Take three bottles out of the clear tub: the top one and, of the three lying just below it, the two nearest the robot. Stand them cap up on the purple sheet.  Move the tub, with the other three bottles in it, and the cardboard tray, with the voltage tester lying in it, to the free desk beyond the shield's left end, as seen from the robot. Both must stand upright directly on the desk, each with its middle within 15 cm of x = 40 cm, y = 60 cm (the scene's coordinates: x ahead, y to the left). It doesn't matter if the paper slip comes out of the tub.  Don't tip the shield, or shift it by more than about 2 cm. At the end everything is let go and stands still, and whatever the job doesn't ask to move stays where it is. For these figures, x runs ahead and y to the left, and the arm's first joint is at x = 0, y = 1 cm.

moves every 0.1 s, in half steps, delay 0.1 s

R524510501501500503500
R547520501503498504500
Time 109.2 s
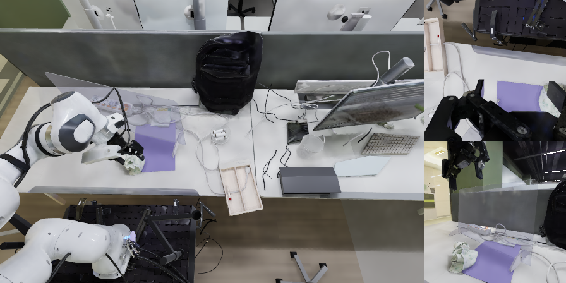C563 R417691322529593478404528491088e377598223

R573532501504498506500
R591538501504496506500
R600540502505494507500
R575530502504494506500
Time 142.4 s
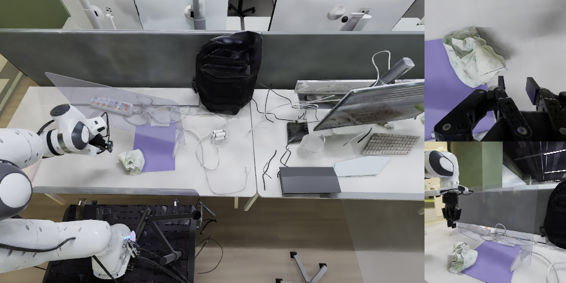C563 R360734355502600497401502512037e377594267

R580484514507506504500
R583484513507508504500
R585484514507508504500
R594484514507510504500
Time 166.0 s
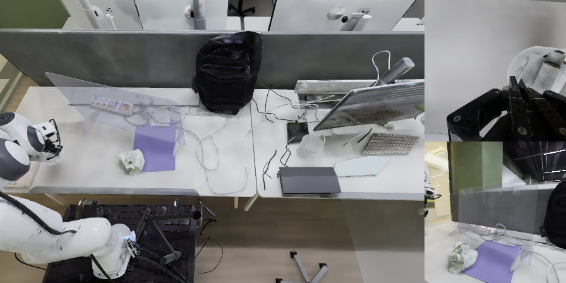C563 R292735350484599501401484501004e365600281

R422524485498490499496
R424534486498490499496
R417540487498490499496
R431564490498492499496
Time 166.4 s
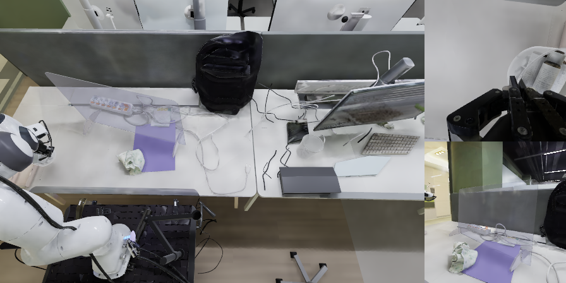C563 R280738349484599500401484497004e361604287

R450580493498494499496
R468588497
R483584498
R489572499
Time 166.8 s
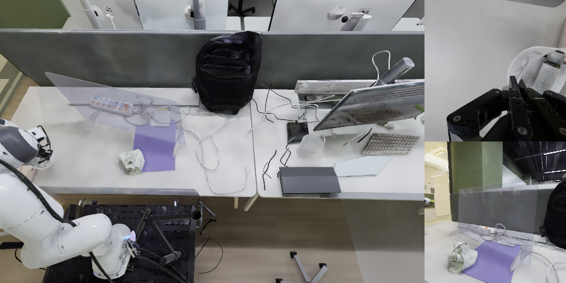C563 R273748348484599499401484495004e356610294

R492556498
R493540496
R492530494
R495522493
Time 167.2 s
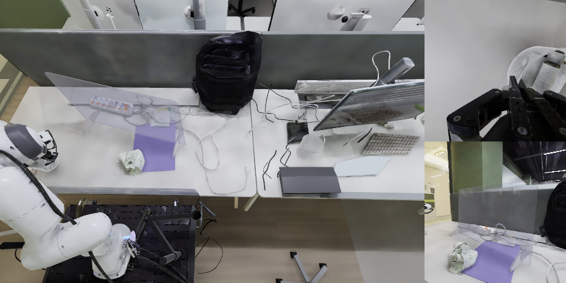C563 R273757349484599498401484495004e353615300

R496520491
R497514492
R497514492
R497516492
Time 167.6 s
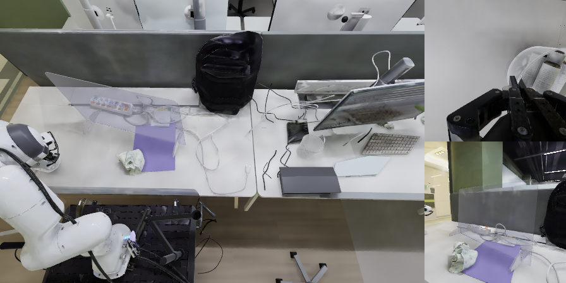C563 R273760349484599498401484495004e352617301

R497518492
R497516492
R497510492
R497504492
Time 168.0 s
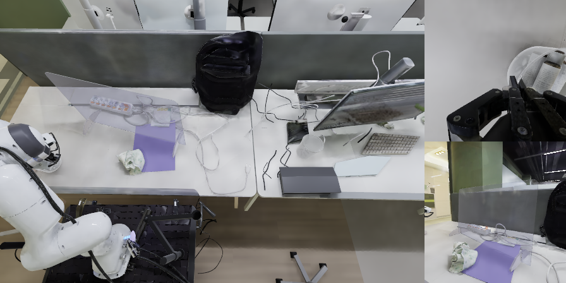C563 R272762349484599498401484495004e351618302

R498502490
R498502490
R498502490
R500502491
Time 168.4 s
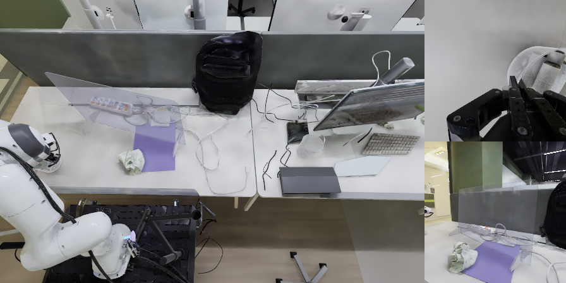C563 R272763349484599499401484494004e351619302

R503502490
R505502491
R506502492
R506502492
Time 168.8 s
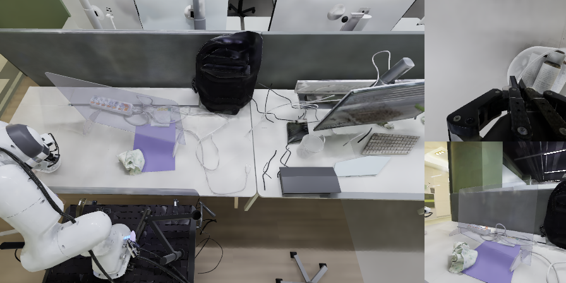C563 R271763349484599499401484494004e350619302

R506502492
R506502492
R506502492
R505502494
R506502496
R505502498
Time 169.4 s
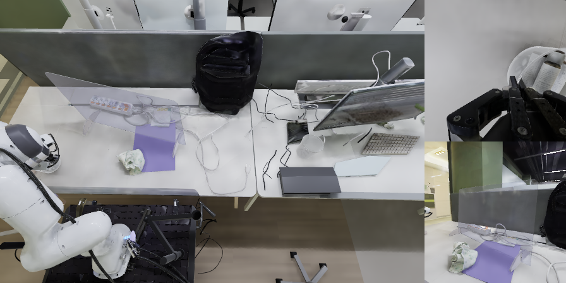C563 R272763348484599499401484494004e350618301

R505502498
R504502500
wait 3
R502502501
R502502501500500500516
R502502501500500500516
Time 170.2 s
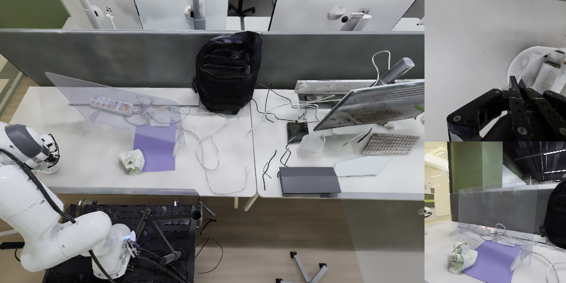C563 R272763348484599499401484494005e350618301

R502502501500500500515
R495496506500500500505
R491494509
R491494509
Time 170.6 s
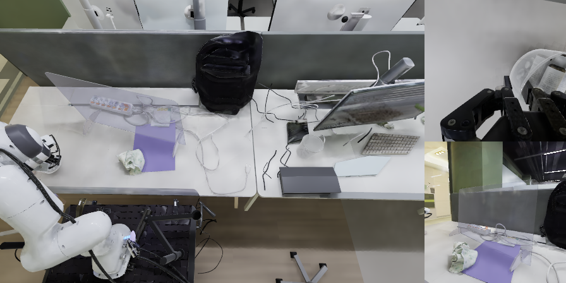C563 R273764347485599499401485494021e350618301

R491494509
R492494507
R495496504
hold
hold
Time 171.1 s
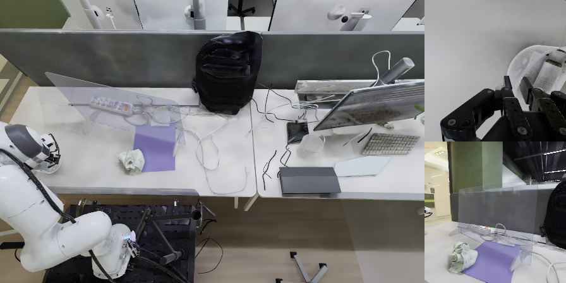C563 R272763348484599500401484494021e350618301

R504478497
R508454497
R505428496502504496500
R500408491503510495500
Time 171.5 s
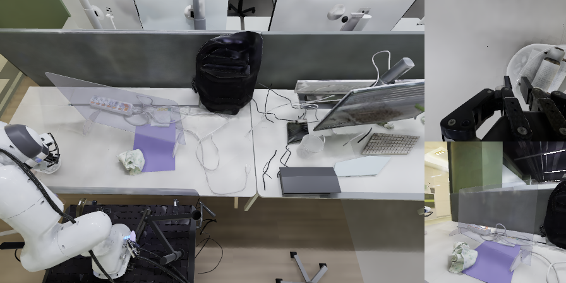C563 R272761349485599500401485494021e351617300

R482418482508522488500
R471438474510530485500
R470462471510528485500
R471478478510526485500
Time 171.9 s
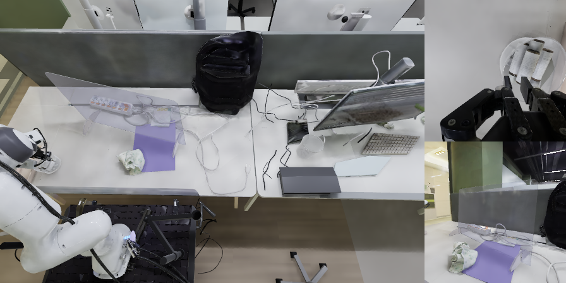C563 R269750348489599504401489503021e351612294

R479486489509524487500
R483490498508522488500
R484490501508520488500
R487492500507516490500
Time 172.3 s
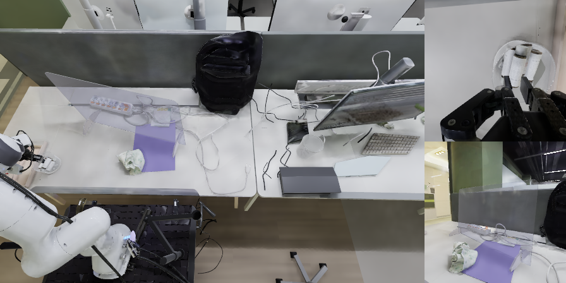C563 R265748345496600509401495514021e346612289

R485494499506514492514
R484498496506514492514
R483498498506514492511
R486502497505510494500
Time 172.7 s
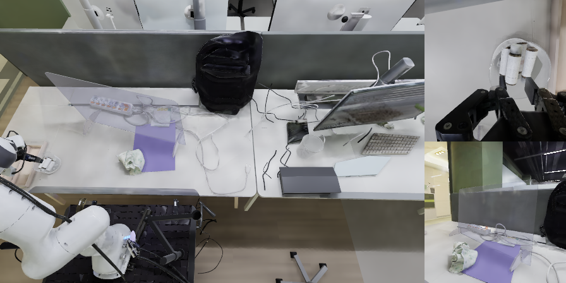C563 R263746345501599512402498521034e344612287

R489506499503506495500
R495508502
R498510504
R498510504
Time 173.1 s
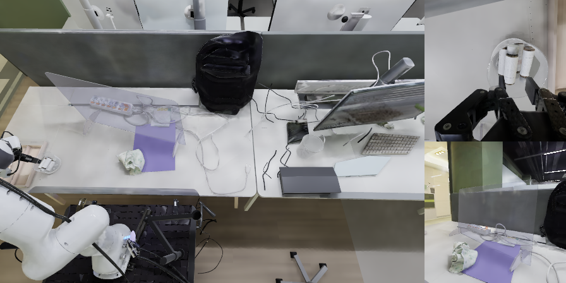C563 R262745344503599513403499524035e343612286

R497510501
R496508498
R496506498
hold
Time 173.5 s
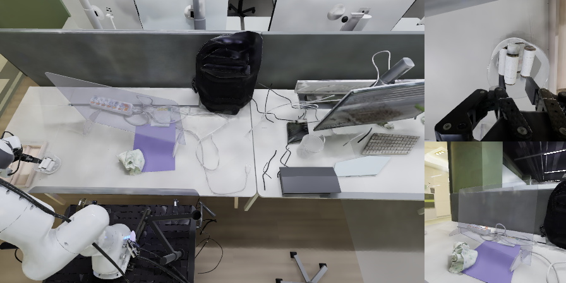C563 R262746344504599513403500524035e342613287

hold
hold
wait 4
R500502496507500499500
R497506492515500497500
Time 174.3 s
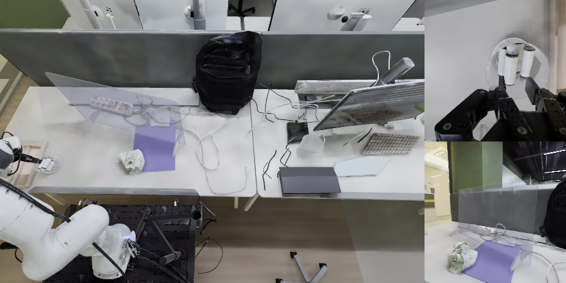C563 R261746345504599514403501525035e341613286

R496512487522502496500
R493518478528502494500
R493522474530500495500
R493522474531500496500
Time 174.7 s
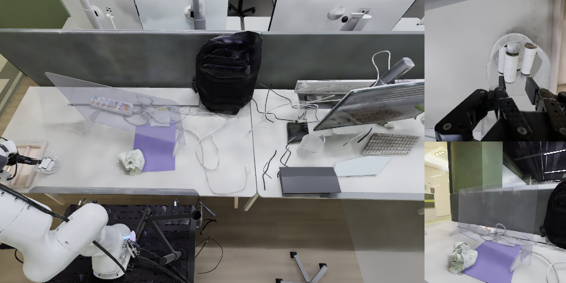C563 R261747344509596526403502525035e339613283

R494524477530500498500
R496524478530500498500
R497532485526500497500
R501540489521502497500
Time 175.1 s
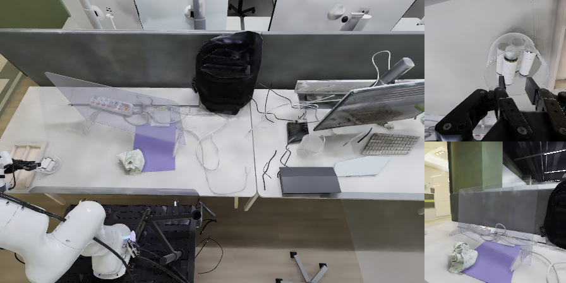C563 R259750342512590542403500526035e334615278

R505546498513502497500
R507550508
R504548513
R502544514
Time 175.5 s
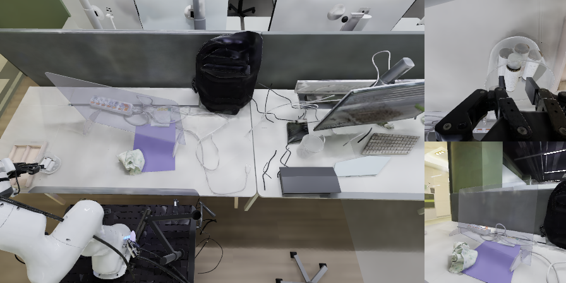C563 R261755342514586549404500527035e330617276

R497544510
R495544506496496503500
R491534500495496504500
R488526496495496506500
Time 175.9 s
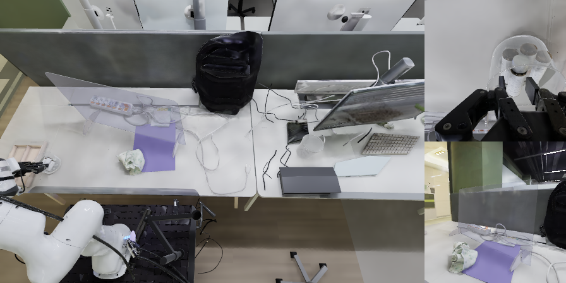C563 R262759345516585550404502528035e327620278

R488520494495496506500
R488514492495496506500
R491514491495496506500
R491514491495496506500
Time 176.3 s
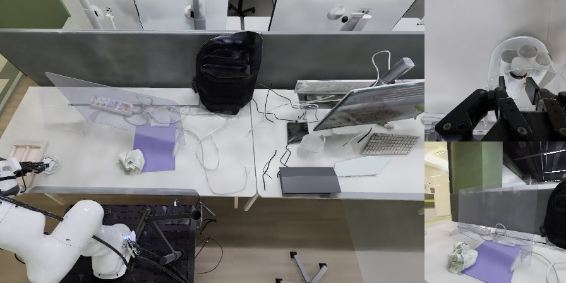C563 R261760345516585550404501528035e326621278

R495514493495496504500
R501510494
R504506497497500501466
R505502498497500501466
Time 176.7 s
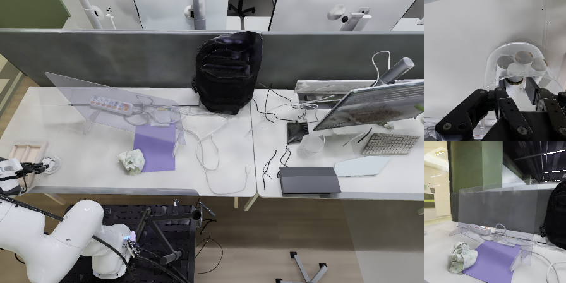C563 R260762344513586549403500526033e326622279

R504498497498500499469
R505498496498500499477
R505498496498500499477
R505498496498500499477
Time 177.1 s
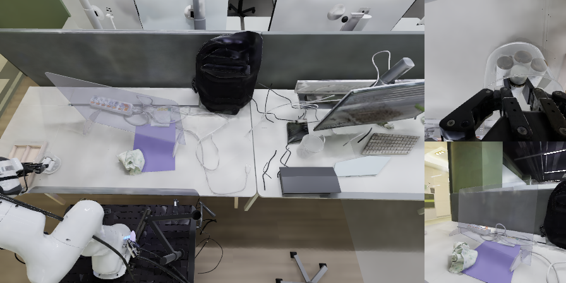C563 R260762344513586549403499526023e326622279

R505498496
R505498496
R505498496
R505498496
R502478496
R502458496
R501422498
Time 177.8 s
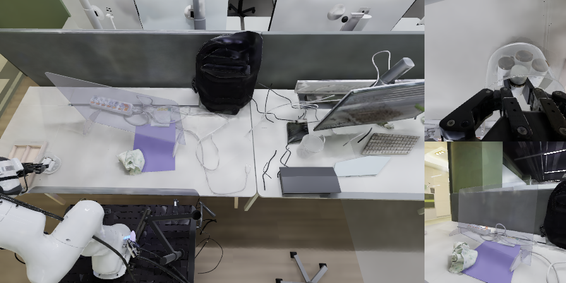C563 R261762344512587548403499526023e327621279

R500392500
R502388501
R507396499
R509430496
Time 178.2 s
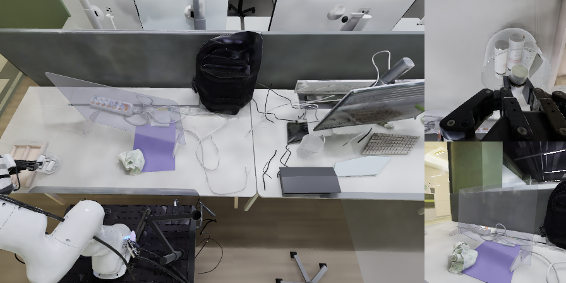C563 R259750344511587548403498525023e332616277

R509460496
R508482497
R505492498
R504492500
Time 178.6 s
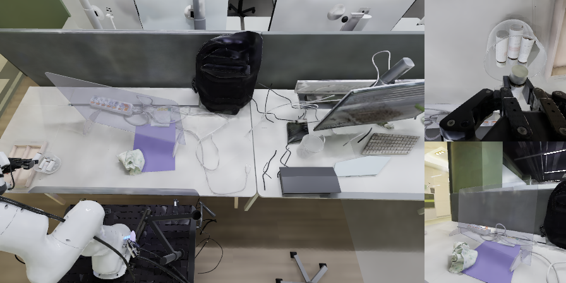C563 R260744344511587548403498525023e336612276

R502490501
R499490502
R496490503
R494492504
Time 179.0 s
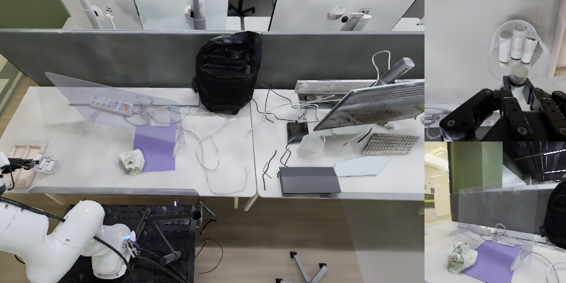C563 R261744343513587548403500526023e336612276

R494496504
R496500503
hold
hold
